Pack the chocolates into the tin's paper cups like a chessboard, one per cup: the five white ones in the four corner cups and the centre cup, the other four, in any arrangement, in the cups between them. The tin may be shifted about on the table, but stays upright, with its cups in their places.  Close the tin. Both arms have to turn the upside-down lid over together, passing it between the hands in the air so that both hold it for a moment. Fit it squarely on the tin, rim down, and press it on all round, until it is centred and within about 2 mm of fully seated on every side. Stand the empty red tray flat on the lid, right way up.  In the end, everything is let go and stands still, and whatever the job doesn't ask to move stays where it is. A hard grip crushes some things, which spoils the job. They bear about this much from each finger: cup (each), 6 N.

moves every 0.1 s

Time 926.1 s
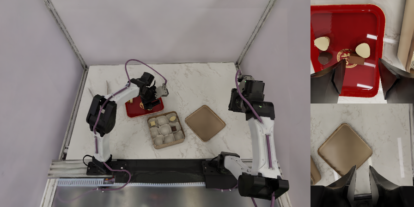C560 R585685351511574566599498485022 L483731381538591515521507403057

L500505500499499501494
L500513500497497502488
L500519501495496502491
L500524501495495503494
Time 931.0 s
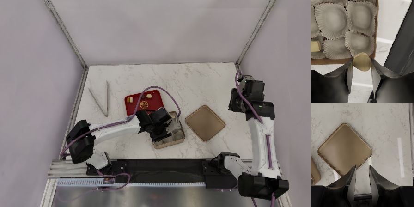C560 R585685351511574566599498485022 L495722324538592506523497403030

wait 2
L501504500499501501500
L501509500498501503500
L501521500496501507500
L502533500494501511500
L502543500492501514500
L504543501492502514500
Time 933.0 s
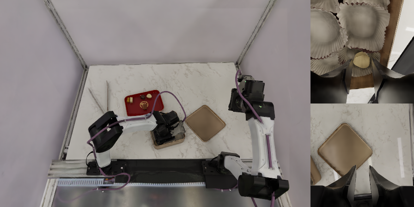C560 R585685351511574566599498485022 L496739324519598496523491403034

L498500499
L498500499
hold
L500491500502500497500
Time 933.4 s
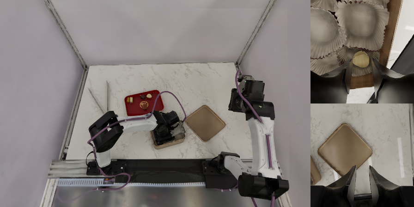C560 R585685351511574566599498485022 L496739324518598495522491403034

L501483501503500494500
L501467501506500489500
L500453500509500484500
L496450500509499483500
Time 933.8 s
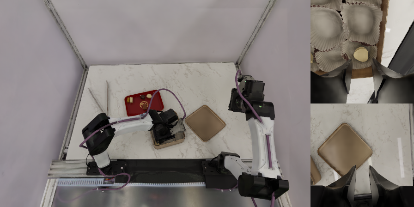C560 R585685351511574566599498485022 L497730324528596500522494403034

L493456501508498485500
L486476518505488491500
L479492535503479496500
L471506556500463499500
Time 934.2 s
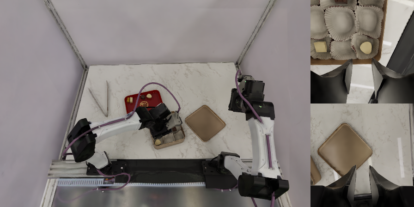C560 R585685351511574566599498485022 L495720330538592508530496405034

L468512568499451500500
L469513573499440500505
L473512576500433500505
L477506579503431498513
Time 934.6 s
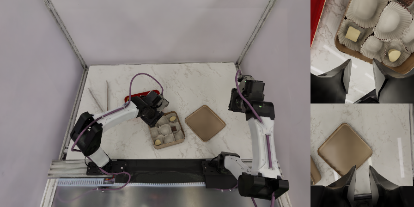C560 R585685351511574566599498485022 L485725348526594521574495433039

L479500581507430496510
L479504577508438496510
L478510572508446496500
L479514566508457497500
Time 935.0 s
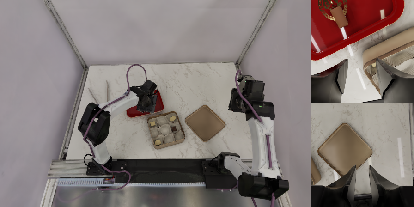C560 R585685351511574566599498485022 L480727366513594532597495476049

L480516562508464497500
L485510551508473498500
L489505542508479498500
L494499529508486499500
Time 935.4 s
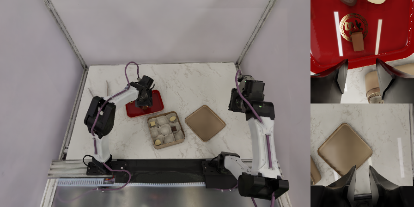C560 R585685351511574566599498485022 L475733379504594535600495503050

L496496521507490499500
L496496517507492499500
L496496515506493500500
L496496515506494500500
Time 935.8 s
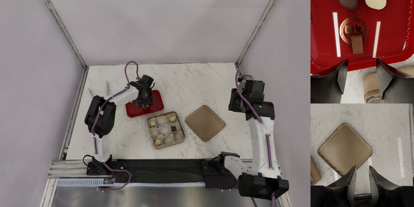C560 R585685351511574566599498485022 L475733380504593536600494506050

L495497515506494500500
L496497513506495500500
L497498510504496500500
L499499505502498500500
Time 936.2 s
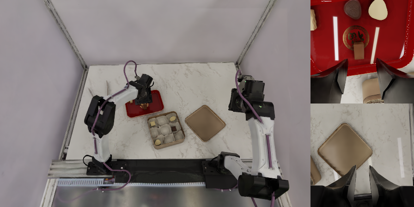C560 R585685351511574566599498485022 L474732384502591541599494510050

hold
hold
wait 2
L500503499499500500494
L500506499499500501494
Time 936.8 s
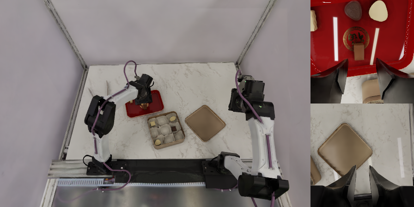C560 R585685351511574566599498485022 L474733384501591541599494511047

L499513499497500502489
L498520500495500503493
L498524500494501503495
L497525499494501503500
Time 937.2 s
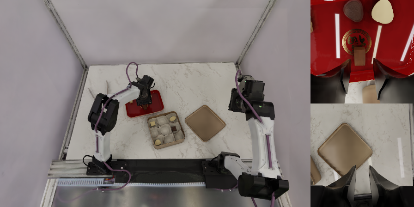C560 R585685351511574566599498485022 L474738385499593538599496511039

L497520498495501503500
L499515499497501502500
L500507500
L500502500
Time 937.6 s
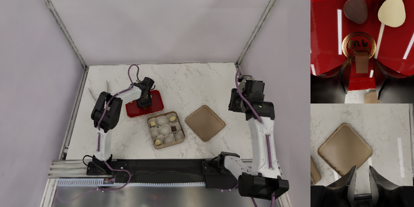C560 R585685351511574566599498485022 L473744384496594534599499512039

hold
hold
L500499499499501500494
L500499499499501500494
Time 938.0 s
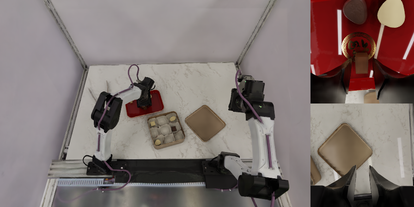C560 R585685351511574566599498485022 L473744385497594534599499512035

L500500499499501500488
L499501498499501500488
L499501497499501500488
L499501497499501500488
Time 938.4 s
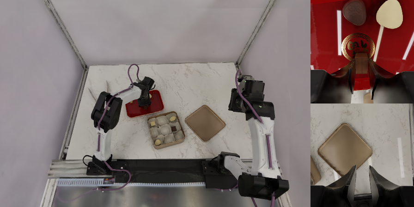C560 R585685351511574566599498485022 L473743385497594534599499512022

L499501497499501500488
L499501497499501500489
L499501497499501500494
L499501497499500500494
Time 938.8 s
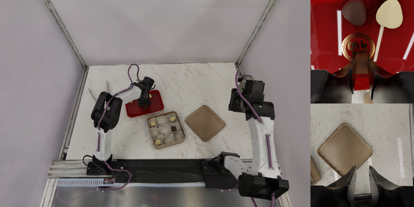C560 R585685351511574566599498485022 L473743385497594534599499511020

L500492498501500499494
L500483499503500498504
L500467498506500496500
L500451498510500494500
L505441488510499493500
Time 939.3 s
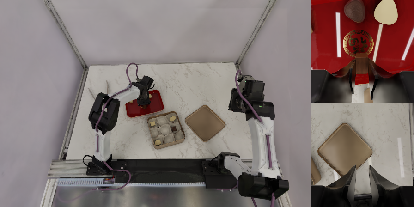C560 R585685351511574566599498485022 L473740385499593537599497511020

L511441480509499493500
L524455459502498494500
L535471439496497495500
L544487424490496495500
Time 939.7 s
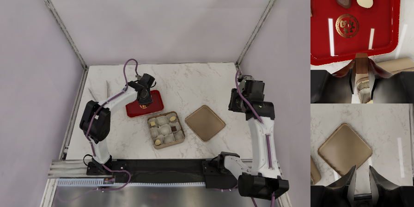C560 R585685351511574566599498485022 L479723379506590544599489509020

L543495418488493494500
L540499420488490494500
L539500422488489493500
L539499427489489492500
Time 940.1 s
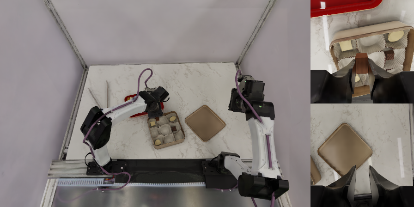C560 R585685351511574566599498485022 L495723352510594533598486512020

L537500430490490492500
L532500438492490494500
L529499443493491495500
L521498457495491496500
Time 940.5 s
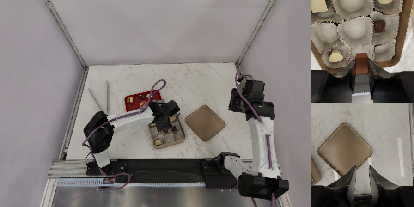C560 R585685351511574566599498485022 L506724334513596526597482516020

L514499468496492497500
L506499481497493498500
L502499489498495499500
L499499493499496500500
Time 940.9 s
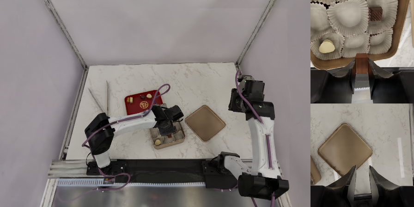C560 R585685351511574566599498485022 L509724330515596525596480520020

L498499493499497500500
L498499493
L498499493
L498499493
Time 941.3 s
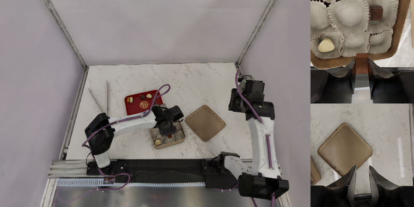C560 R585685351511574566599498485022 L509724329514596525595480522020

L498499495
L498498497
L499497500
L500498500
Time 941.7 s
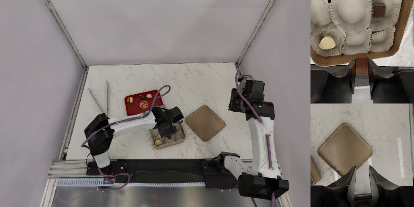C560 R585685351511574566599498485022 L508724328514596524595481523020

L500499501
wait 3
L500505501500500502500
L500510501499500503500
L499524502497500507500
L499537502495500510500
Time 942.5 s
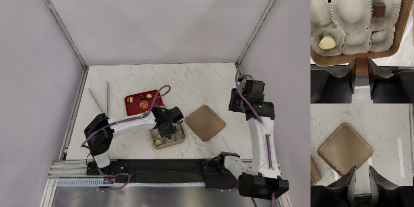C560 R585685351511574566599498485022 L508724328514596524595481523020

L499548503494499513500
L500550504494499514500
L503539505495499510500
L507529507497499507500
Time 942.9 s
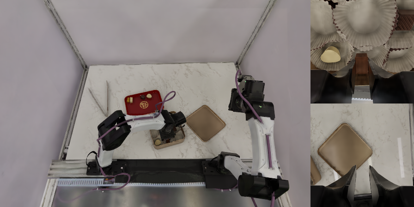C560 R585685351511574566599498485022 L506740327498599517597498524020

L508515507499499503500
L508507506
L506503506500499500514
L506502506
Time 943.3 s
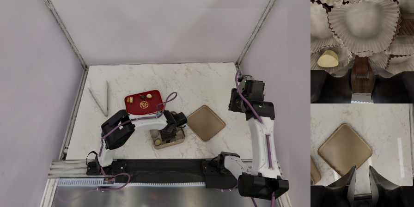C560 R585685351511574566599498485022 L506742327496599516597500524027

L506502506
L505503504500500500492
L501504502500500501491
L499503501500500501493
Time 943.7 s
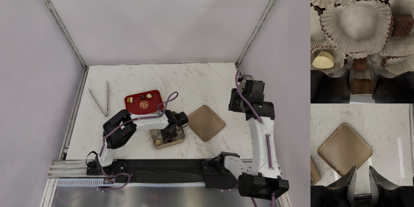C560 R585685351511574566599498485022 L508742328496599516597500524025

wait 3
L501491502502500498500
L501481502503500495500
L501465502505500491500
L501448502507500486500
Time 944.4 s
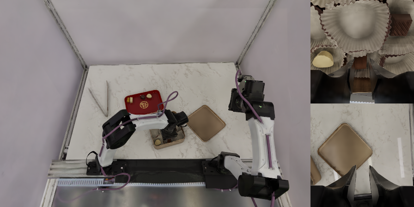C560 R585685351511574566599498485022 L509739328499598517597496524025

L498441502508499485500
L493445501507499486500
L488465521506494493500
L483482541504489499500
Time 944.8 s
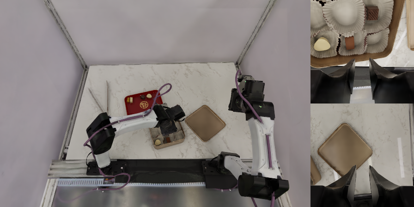C560 R585685351511574566599498485022 L511723330515596525595479524025

L478495564503483504500
L479498579504480505500
L475503581503480506500
L469507578502481508500
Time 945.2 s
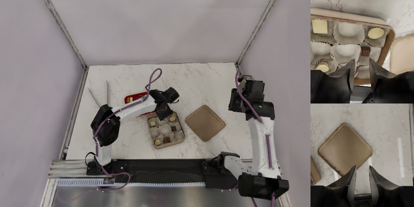C560 R585685351511574566599498485022 L504722356505595530587481545025

L461508574501482508505
L457508572502482508505
L450509567501483508524
L446510563501483509521
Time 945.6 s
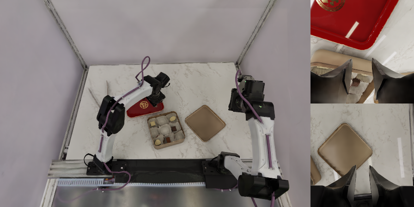C560 R585685351511574566599498485022 L493725380493595531576485563041

L445510556500485508523
L445510550499486508510
L448510541499488507507
L451510535499490507500
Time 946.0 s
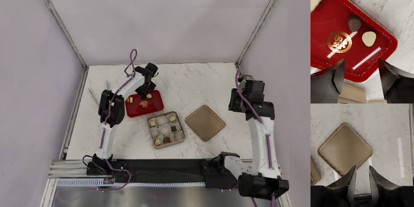C560 R585685351511574566599498485022 L477728398483594529563488576057

L462508523499493506500
L472506516498496505500
L485503507499499504500
L493501502499501503500
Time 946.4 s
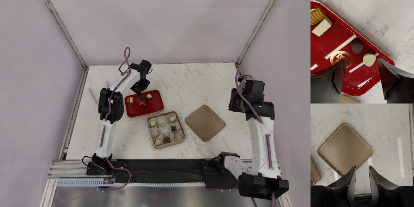C560 R585685351511574566599498485022 L469730404478594527558490581057

L495500498499502503500
L496500498499502503500
L496500499499502503500
L497500499499502502500
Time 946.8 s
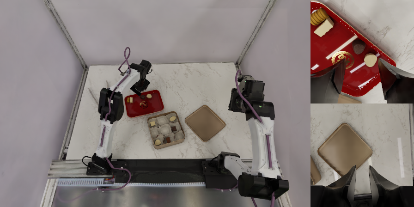C560 R585685351511574566599498485022 L469730403477594527558491581057

L498500499
L498501499
hold
hold
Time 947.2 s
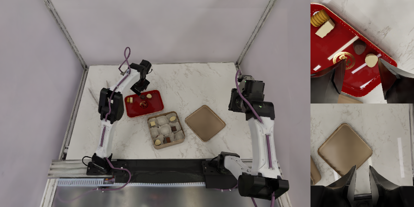C560 R585685351511574566599498485022 L468730403477593527560492580057

hold
L500504500500500500494
L499507500499500501494
L499515500498500501488
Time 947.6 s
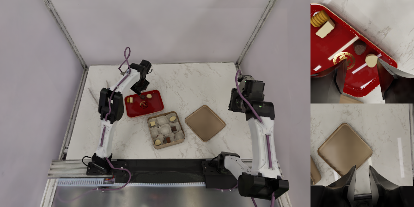C560 R585685351511574566599498485022 L468730403476593527560493579052

L499524500496500502491
L500529500496500502493
L500530501496500502500
L501523503
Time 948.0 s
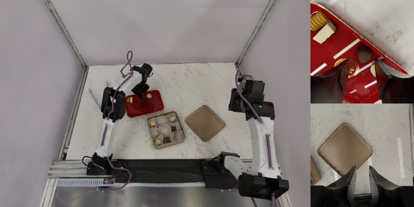C560 R585685351511574566599498485022 L467739402473594521561500580044

L502517504499500500500
L502509506
L502504505
L503500506
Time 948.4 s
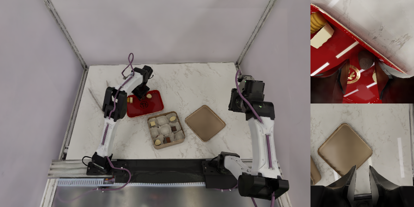C560 R585685351511574566599498485022 L467743402472594518561502579044

L503498506503499499500
L503497506503499499494
L502498505502499499494
L502498505502499499488
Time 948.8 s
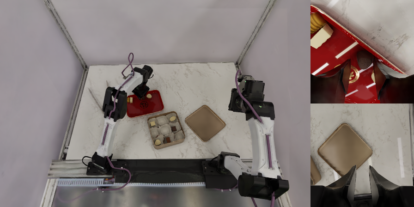C560 R585685351511574566599498485022 L467742402473594519561501579038

L502499504502499499488
L501501502501499499488
L500501501500499499488
L500501499500499500488
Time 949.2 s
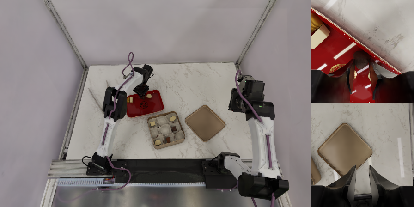C560 R585685351511574566599498485022 L468742403473594521561500579025

L500501499500499500488
L500501499500499500488
L500501499500499500494
L499501499499500500494
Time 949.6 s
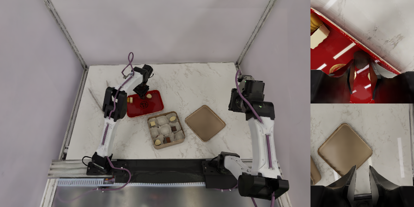C560 R585685351511574566599498485022 L468742404473594521561499580025

L500492499501500499494
L500483500503500498504
L500466499506500497500
L500449499509500496500
L507437489510504494500
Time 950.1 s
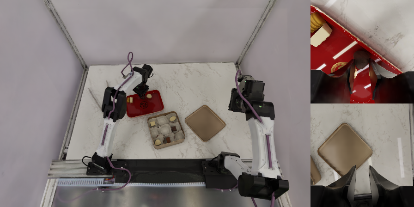C560 R585685351511574566599498485022 L468739403474594523560497580025

L515431481511507493500
L531445460507516493500
L546462444503524493500
L558481432498535493500
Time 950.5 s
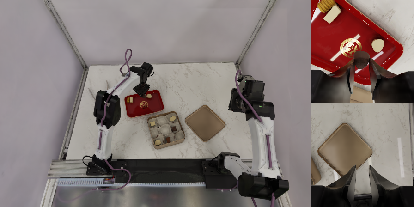C560 R585685351511574566599498485022 L473725392481593531568490572025

L563490428496541492500
L558491434496541492500
L554488438497538491500
L549485445498532492500
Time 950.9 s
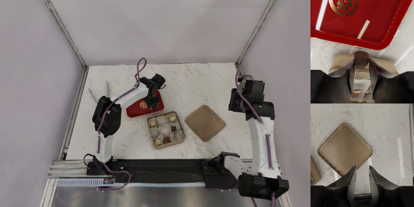C560 R585685351511574566599498485022 L489726372495596528589491545025

L545484447499527492500
L535485458499520493500
L525487467499515494500
L515487481500510495500
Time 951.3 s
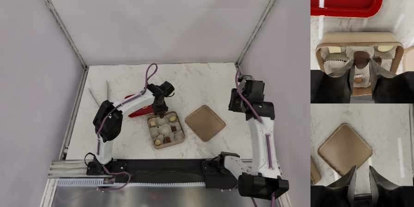C560 R585685351511574566599498485022 L499725360503596527595489529025

L508488488500507496500
L505488492501505496500
L504488493501505496500
L504488493501505496500
L503488493501504496500
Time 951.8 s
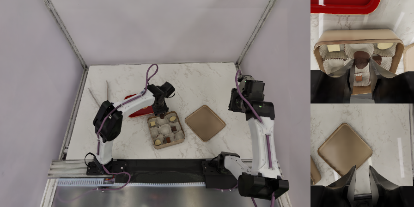C560 R585685351511574566599498485022 L499724359504596526596488527025

L503489494501504496500
L504492496501503497500
L503498497
L503503498
